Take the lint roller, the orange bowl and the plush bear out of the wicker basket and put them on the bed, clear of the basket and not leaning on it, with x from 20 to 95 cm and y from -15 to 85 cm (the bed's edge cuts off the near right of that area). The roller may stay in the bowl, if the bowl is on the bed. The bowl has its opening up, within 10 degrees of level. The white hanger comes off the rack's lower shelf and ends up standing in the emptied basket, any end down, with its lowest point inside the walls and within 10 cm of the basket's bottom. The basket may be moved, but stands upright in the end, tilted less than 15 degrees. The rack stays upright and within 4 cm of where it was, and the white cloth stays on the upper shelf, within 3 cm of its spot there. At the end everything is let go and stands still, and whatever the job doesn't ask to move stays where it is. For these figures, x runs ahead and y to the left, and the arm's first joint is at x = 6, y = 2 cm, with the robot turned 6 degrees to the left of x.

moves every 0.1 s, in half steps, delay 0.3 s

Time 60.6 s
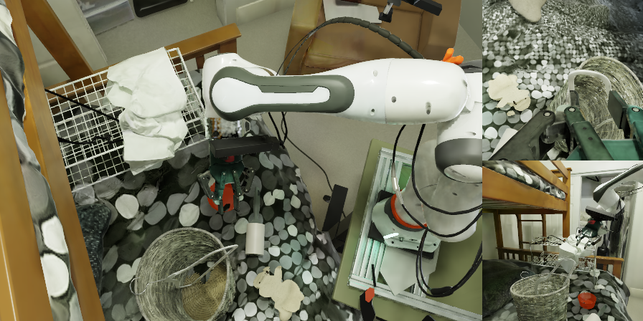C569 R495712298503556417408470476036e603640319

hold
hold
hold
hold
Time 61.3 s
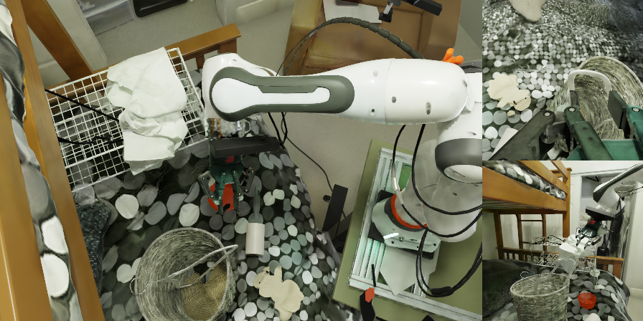C569 R495712298503556417408470476036e603640319

done
